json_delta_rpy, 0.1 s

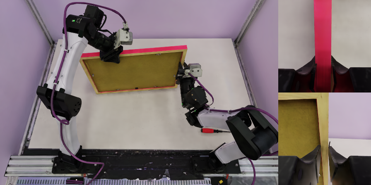R 378 -161 253, 97 5 25, 5 -100 1, 14. L 374 112 301, 12 -66 -74, -99 -7 -10, 19. Camera -178 16 968, 50 1 -86, 0 -100 -1

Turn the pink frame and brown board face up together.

{"right": {"position": {"x": 2.0, "y": 1.3, "z": -1.9}, "rotation": {"roll": -0.1, "pitch": -0.1, "yaw": 0.1}, "grip": 0.00}, "left": {"position": {"x": 1.4, "y": 1.5, "z": -2.3}, "rotation": {"roll": 0.1, "pitch": -0.5, "yaw": 0.2}, "grip": 0.00}}
